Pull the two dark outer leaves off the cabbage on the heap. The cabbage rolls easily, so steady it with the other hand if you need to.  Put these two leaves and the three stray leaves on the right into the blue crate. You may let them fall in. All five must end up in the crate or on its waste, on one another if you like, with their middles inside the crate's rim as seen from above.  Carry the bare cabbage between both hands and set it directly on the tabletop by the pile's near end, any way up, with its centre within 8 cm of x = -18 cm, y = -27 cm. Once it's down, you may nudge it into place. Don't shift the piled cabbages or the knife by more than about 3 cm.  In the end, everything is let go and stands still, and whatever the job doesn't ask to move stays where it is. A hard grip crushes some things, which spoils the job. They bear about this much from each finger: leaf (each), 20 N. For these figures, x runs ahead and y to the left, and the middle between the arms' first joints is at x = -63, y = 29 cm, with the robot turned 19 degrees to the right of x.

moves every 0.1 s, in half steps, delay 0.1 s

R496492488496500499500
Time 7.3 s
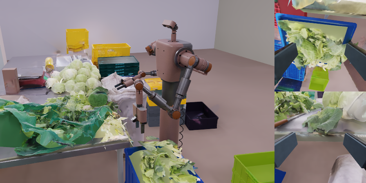C520 R448689802412534466466504594078e586668865 L505693602501600498461502592078e564671618

R493486478493502495500
R484466450488506491500 L504502501
R478450426483508487500
R475436412480506486500
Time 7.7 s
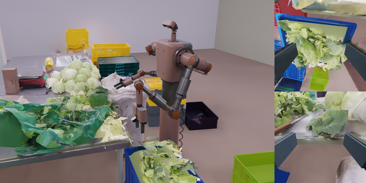C520 R446683792413537466468512594078e582673853 L505693602501600498461502592078e564671618

R474434409480506486500
R472434407480508486500e436538349
R473434405478508485500
R473434405480506486500
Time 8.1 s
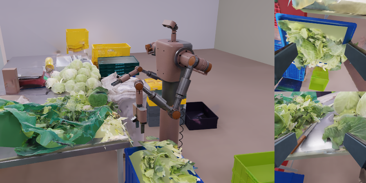C520 R441671774416541465475528593078e570682826 L505693602501600498461502592078e564671618

R475434406478506485500e413506383
R482448415480506486500e423502420
R487464425486504491500
R491474431486504491500
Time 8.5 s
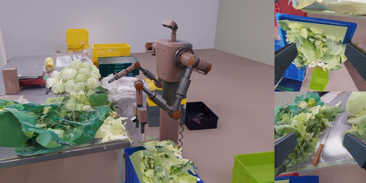C520 R437660757418543463481541589078e556683806 L505693602501600498461502592078e564671618

R497484428483504487500e457494461
R502490426484504486500e447502483
R503494429487502489500
R505502427485504488495
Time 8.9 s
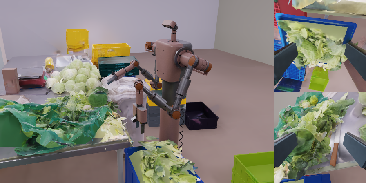C520 R437657741420546460489554583077e548682798 L505693602501600498461502592078e564671618

R508510431485504488495e465502496
R510510438489502490500e466504500
R507508458492502493500
R504508465494502493500
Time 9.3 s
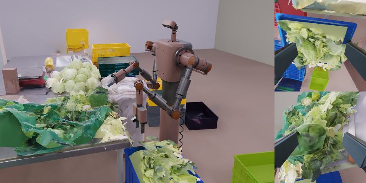C520 R438658730422547458494561579075e542682797 L505693602501600498461502592078e564671618

R505510468492502493500e468504507
R507508470494502493500e458508516
R501504479497500497500
R502506484
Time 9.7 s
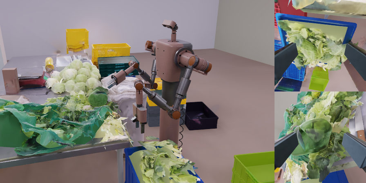C520 R439659725423547457497565576074e537682798 L505693602501600498461502592078e564671618

R503506486498502495500e465504515
R503506492e448508526
R498504493499500497500
R500506489
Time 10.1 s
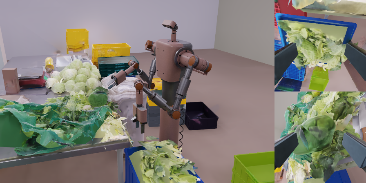C520 R439659722424548457499566575074e531682800 L505693602501600498461502592078e564671618

R502506488e461502518
R502504490497500497500e448502526
R497502497
hold
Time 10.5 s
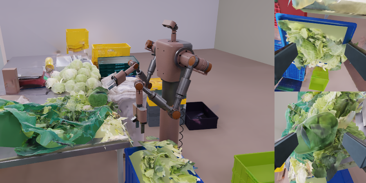C520 R440659720424548455499568574074e525683802 L505693602501600498461502592078e564671618

R502504501
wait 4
R492508493
R483516487497502501500
R475524480e457500525
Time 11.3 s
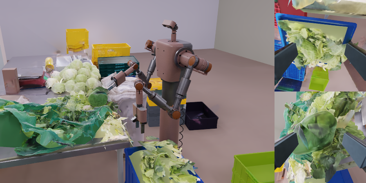C520 R439661719425548455500568573074e523683804 L505693602501600498461502592078e564671618

R472524479497500501500e442498530
R470520483
R482512491
R488510493e467494514
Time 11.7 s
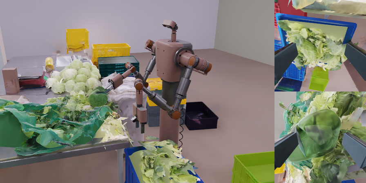C520 R434666715424548455500569573074e516682807 L505693602501600498461502592078e564671618

R486508491e460494517
R484508492
R488508493
R489506494
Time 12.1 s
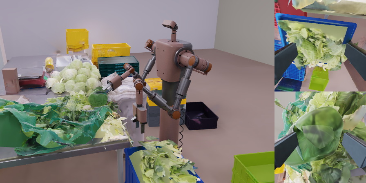C520 R431667714424547455500569572074e511681809 L505693602501600498461502592078e564671618

R489506494e471492510
R489506494e465492515
R489506494
R494504498500500500495
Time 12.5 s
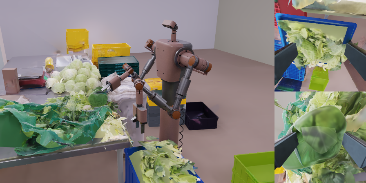C520 R429668712424547455500569572074e508680810 L505693602501600498461502592078e564671618

R498502499500500500495
R500500500500500500495
R500500500500500500495
R500500500500500500495
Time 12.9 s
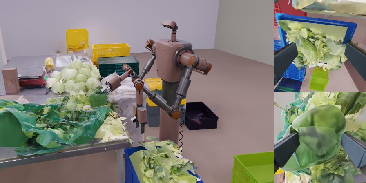C520 R429668712424547455500569572068e507680810 L505693602501600498461502592078e564671618

R500500500500500500495
R500500500500500500495
R500500500500500500495
R500498500500500500495
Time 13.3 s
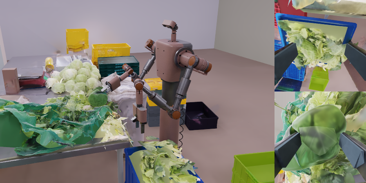C520 R429668712424547455500569572062e507680810 L505693602501600498461502592078e564671618

R500498500500500500495
R500500500500500500495
R500500500500500500495
R500500500500500500495
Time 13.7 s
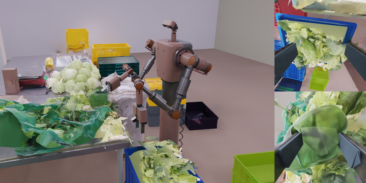C520 R429668712424547454499569572058e507680810 L505693602501600498461502592078e564671618

R500500500500500500495
R500500500500500500495
R500500500500500500508
hold
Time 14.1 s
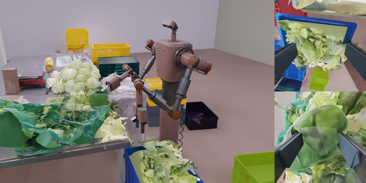C520 R429668712424547454499569572057e507680810 L505693602501600498461502592078e564671618

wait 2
R501496503
R502492507
R505482517
R507472526e479496516
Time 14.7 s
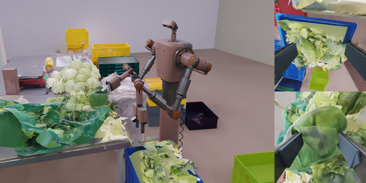C520 R430666714425547454500569572057e506680812 L505693602501600498461502592078e564671618

R517454534499496502500e473494526
R526440539502490505500
R539440521505478510500
R546446502505470515500
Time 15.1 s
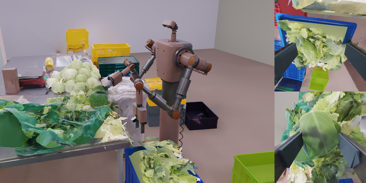C520 R435656719427546449492568573057e501679816 L505693602501600498461502592078e564671618

R550450493505466515500
R551452493505464515500
R551450493507466515500
R551450493507466515500e475488516
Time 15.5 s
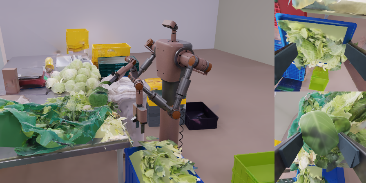C520 R446648718437542435466561572057e495677822 L505693602501600498461502592078e564671618

R552448491505466517500e474486512
R551450493505466515500
R550450493507466515500
R550450493507466515500
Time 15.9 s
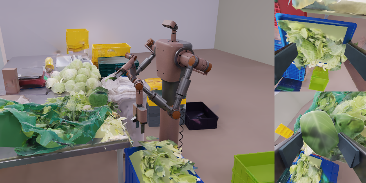C520 R457637716451539422442553562057e488673824 L505693602501600498461502592078e564671618

R551450493507466515500
R551450493505464515500e465472491
R552448491505464515500e466472483
R550448491505466515500
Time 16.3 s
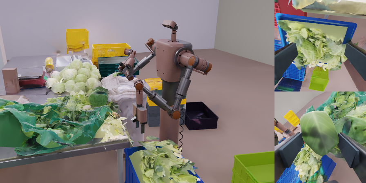C520 R468628714468539413423542547057e480666824 L505693602501600498461502592078e564671618

R548450492505468515500
R547454494505468515500
R536466496505476510500
R522476498504486506500e492486469
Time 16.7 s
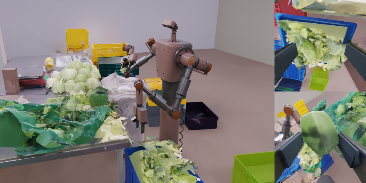C520 R478619713484540410410533530057e473660820 L505693602501600498461502592078e564671618

R510488497501494503500e505500476
R503494497
hold
hold
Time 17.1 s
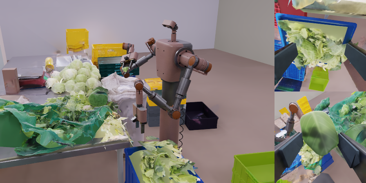C520 R479618713486541410409531528057e472658817 L505693602501600498461502592078e563670617

L485488501500504504500e492494497
L449454498504518518500e472480490
L408406500507534534500e449460481
L380360503508546548500e431440474
L372326506503554556500e425426472
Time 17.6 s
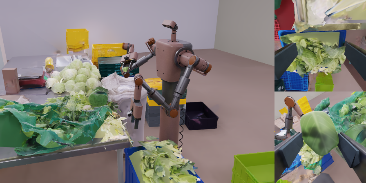C520 R479618713486541410409531528057e472658817 L489676602481598504485493599078e555664614

L381308510499554561500e427422471
L403310513494550557500e437424475
L431338515494538547500e449434481
L462396511496522528500e470456489
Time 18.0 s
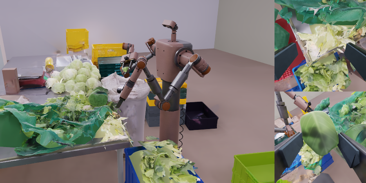C520 R479618713486541410409531528057e472658817 L469640605448584514523498597078e544651610

L486456503498510512500e487482495
L497490501
hold
hold
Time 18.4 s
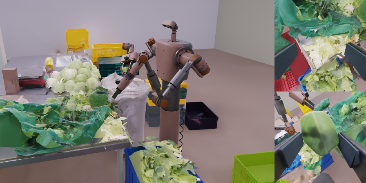C520 R479618713486541410409531528057e473659817 L467633605444581515527501596078e541647609

hold
R508512484501496503506
R516526468500494504500
R524540453500492506500
R526544448502490507500
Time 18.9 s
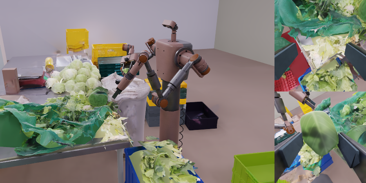C520 R481622707487540409407528525057e475661816 L467633605444581515527501596078e541647609

R526546446502490505500e537528482
R526546446500490506500e539530480
R528548446500490504500
R528546446502490505500
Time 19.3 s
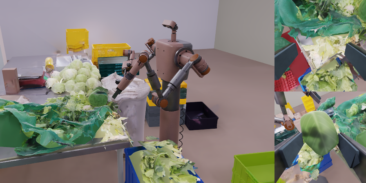C520 R486631696492540409404523518057e481666813 L467633605444581515527501596078e541647609

R526546446502490507500
R526546446502490507500
R528548448502490507500
R527548450502490507500
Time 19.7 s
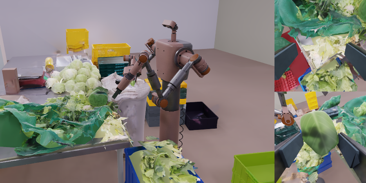C520 R491640686496540409402517512057e485668811 L467633605444581515527501596078e541647609

R527550450502490505500
R526550452500490504500
R527554457502492505500
R526558458503492503500
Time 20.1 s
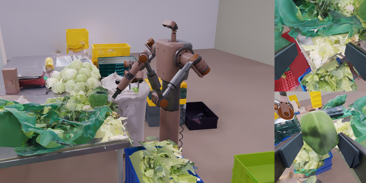C520 R496650676500541409401513505057e488670808 L467633605444581515527501596078e541647609

R528556459502492505500
R526560463503494503500
R528562465505494504500
R525562467505494504500e503500491
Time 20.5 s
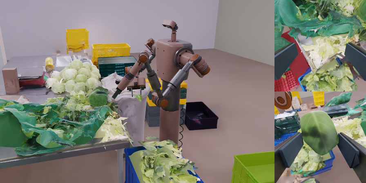C520 R501661668504543410400509500057e491672806 L467633605444581515527501596078e541647609

R527562467502492505500e503500492
R526564469502492505500
R524564468505494504500
R526564469505494504500
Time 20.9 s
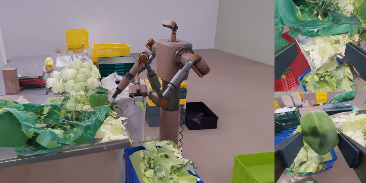C520 R505674662506545411400505496057e494672804 L467633605444581515527501596078e541647609

R526564469505494504500
R526566471505494504500e535512481
R525566473503496503500e543516482
R526566475504496501500
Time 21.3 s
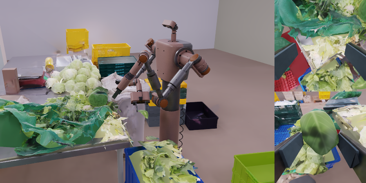C520 R510687656508548412400502492056e498674800 L467633605444581515527501596078e541647609

R523564477504496501500
R522566480504496501500e540512485
R523570483504496501500e548516486
R524568486504498500500
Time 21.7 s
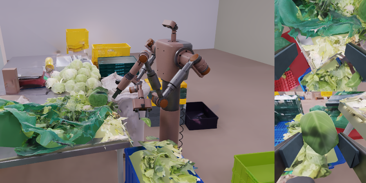C520 R515701652510550414401500488056e505675797 L467633605444581515527501596078e541647609

R521568489504498501500
R522570493504496501500
R519572494e548512490
R518572498504498500500e558516492
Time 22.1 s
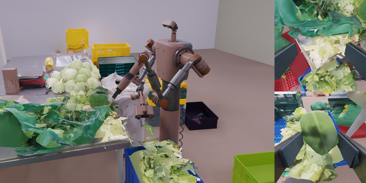C520 R518715650511552415401497485056e511677795 L467633605444581515527501596078e541647609

R519572501506502496500
R519570501
R513542500
R512538502503498499500e532504493
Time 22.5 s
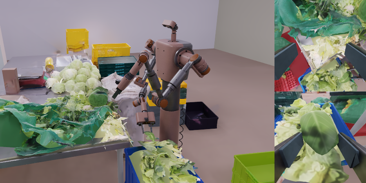C520 R521728650512554417401499485056e519679794 L467633605444581515527501596078e541647609

R511542500e538504489
R511542500
R508534501503500499500
R506526500
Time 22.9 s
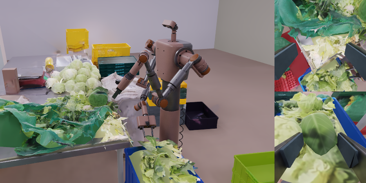C520 R523735650512555417401500485055e523679793 L467633605444581515527501596078e541647609

R506520500e522500493
R506516500e515500495
R504514500
R504514501
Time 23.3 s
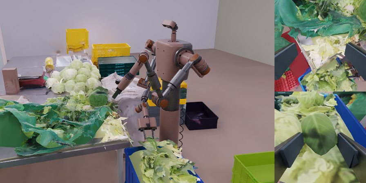C520 R524738650512555418401500485055e525679792 L467633605444581515527501596078e541647609

R502514501502500501500
R504514500e474494495
R504510500
R502506501
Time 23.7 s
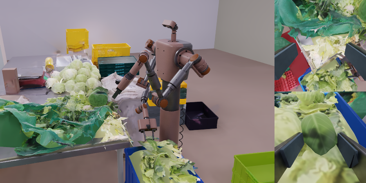C520 R525741650512556418401499485055e522678791 L467633605444581515527501596078e541647609

hold
hold
hold
hold
R500498500500500500521
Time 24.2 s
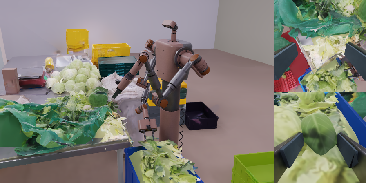C520 R525741650512556418401499485055e521678791 L467633605444581515527501596078e541647609

R500498500500500500521
R502500501500500500507
hold
hold
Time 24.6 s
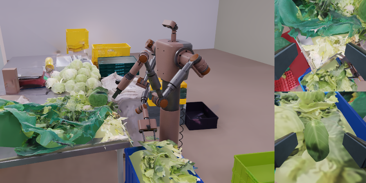C520 R525741650512556418401499485076e521678791 L467633605444581515527501596078e541647609

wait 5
R498490506
R497480514
R493454530
R490438545e520526554
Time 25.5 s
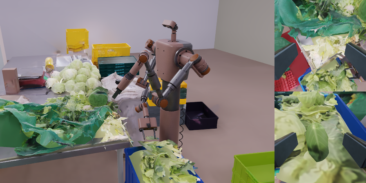C520 R525736652512556418401500485076e521680795 L467633605444581515527501596078e541647609

R477422551498504495500e523526560
R467420556497510486500
R456416556495510485491
R451414557495512483491
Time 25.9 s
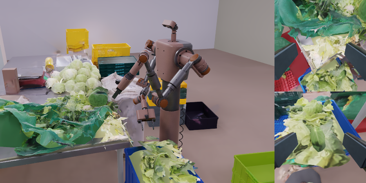C520 R518717664513553416401509491070e523684808 L467633605444581515527501596078e541647609

R451416559496514482491
R451414557494514481493
R451414559494512481492e478504549
R451414559494512481493e475500546
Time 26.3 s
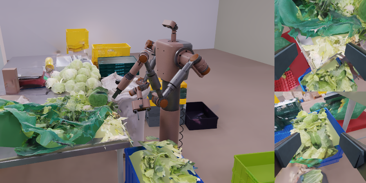C520 R510702675512549413402522499061e521685816 L467633605444581515527501596078e541647609

R451416559496514482491
R451414557496514482493
R451412557494512483492
R451412557494512483493
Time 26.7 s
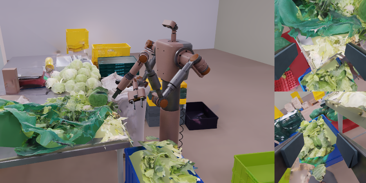C520 R501684686511544411407536507051e517685823 L467633605444581515527501596078e541647609

R451414559494514481492
R451414559494514481494
R451414557496514482492
R451412557496514482493
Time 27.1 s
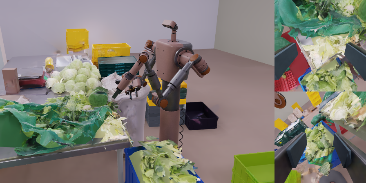C520 R491668698508540409415550514041e513684827 L467633605444581515527501596078e541647609

R451412557494512483491
R451412557494512483493
R449412558496514482492
R449412558495514483493
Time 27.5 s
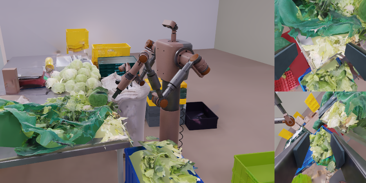C520 R481648711505536407426564521030e505682828 L467633605444581515527501596078e541647609

R451412557494514483492
R451412557494514483494
R452414555495512483492
R455416554495512483493
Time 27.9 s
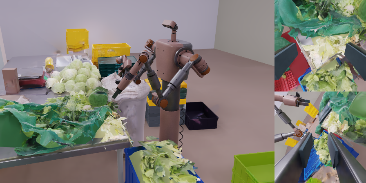C520 R472633721501533405437574525021e498678828 L467633605444581515527501596078e541647609

R467438539495510490495e464478487
R478460526498506495500e479486488
R489482513
R497492503
